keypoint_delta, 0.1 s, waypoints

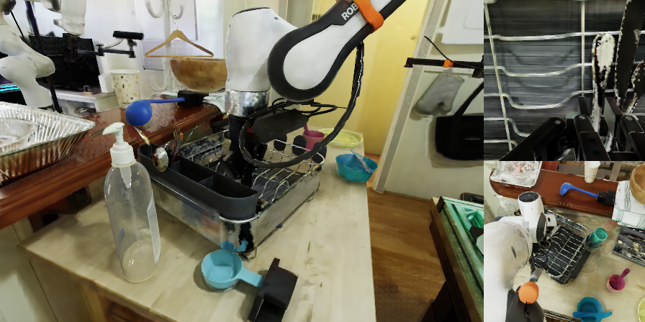R 15 304 497, 0 100 -1, -67 0 -74, 20. Camera 380, 2 44 90, 100 -4 0

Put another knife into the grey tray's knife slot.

R495516500498499499503500506
